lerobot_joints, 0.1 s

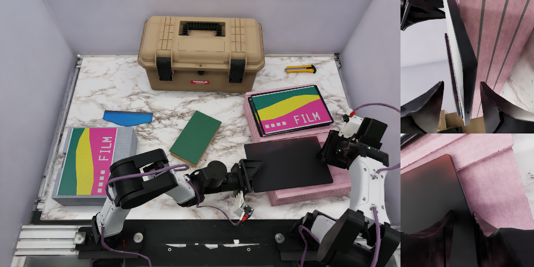R joints -28 62 41 -37 -19 -7, 236 -371 111, 59 5 -80, -20 -96 -21, 27. L joints -67 117 42 63 14 92, 199 -157 95, 16 -97 -20, -4 20 -98, 47. Camera -156 25 960, 49 0 -87, 0 -100 0
{"right_j1.pos": -28.3, "right_j2.pos": 61.7, "right_j3.pos": 40.8, "right_j4.pos": -36.7, "right_j5.pos": -18.9, "right_j6.pos": -7.0, "right_grip.pos": 32, "left_j1.pos": -67.0, "left_j2.pos": 116.8, "left_j3.pos": 42.3, "left_j4.pos": 63.1, "left_j5.pos": 13.9, "left_j6.pos": 92.2, "left_grip.pos": 54}

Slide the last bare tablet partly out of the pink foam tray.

{"right_j1.pos": -28.0, "right_j2.pos": 62.3, "right_j3.pos": 40.6, "right_j4.pos": -38.4, "right_j5.pos": -19.8, "right_j6.pos": -6.1, "right_grip.pos": 31, "left_j1.pos": -67.0, "left_j2.pos": 116.8, "left_j3.pos": 42.3, "left_j4.pos": 63.1, "left_j5.pos": 13.9, "left_j6.pos": 92.2, "left_grip.pos": 56}
